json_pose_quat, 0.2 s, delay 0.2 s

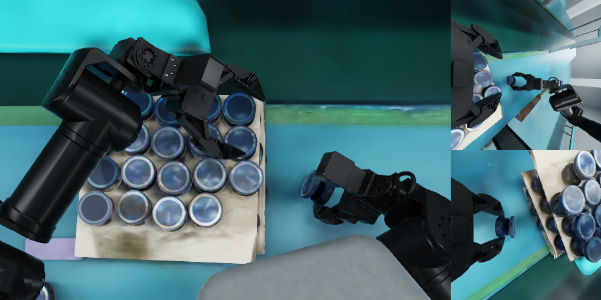R 298 -137 36, 18 35 -92, 90 -44 1, 58. L 382 0 219, -28 -76 -59, -94 34 0, 92. Camera 149 56 1178, 20 0 -98, -1 -100 0
{"right": {"position": [0.298, -0.137, 0.036], "rotation": [0.104, -0.832, -0.517, -0.174], "gripper": 0.058}, "left": {"position": [0.382, 0.000, 0.219], "rotation": [0.371, 0.510, -0.731, 0.260], "gripper": 0.092}}

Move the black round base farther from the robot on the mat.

{"right": {"position": [0.305, -0.146, 0.046], "rotation": [0.164, -0.810, -0.485, -0.286], "gripper": 0.017}}
